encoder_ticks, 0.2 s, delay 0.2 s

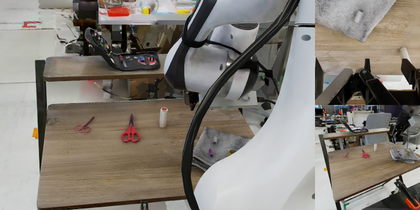R joints -14 22 12 -134 8 183 -17, 621 -27 136, 45 4 -89, -9 100 0, 53. Camera -254 204 704, 83 -10 -54, -9 -99 5
1887,2299,2184,519,2141,4129,1850,53

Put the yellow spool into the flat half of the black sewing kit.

1688,2278,2329,414,2126,4210,1788,52
